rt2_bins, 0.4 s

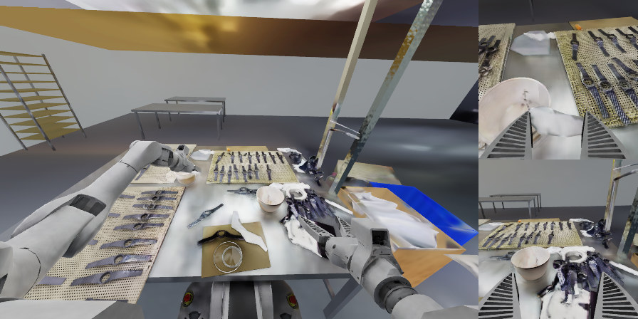R 213 -255 202, 93 1 -36, 0 -100 -2, 119. L 623 297 114, 72 -10 -69, -14 -99 0, 77. Base. Camera -120 25 613, 87 -1 -49, 1 -100 3

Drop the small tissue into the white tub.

0 128 128 128 128 128 128 2 160 180 122 127 120 144 100 128 128 128
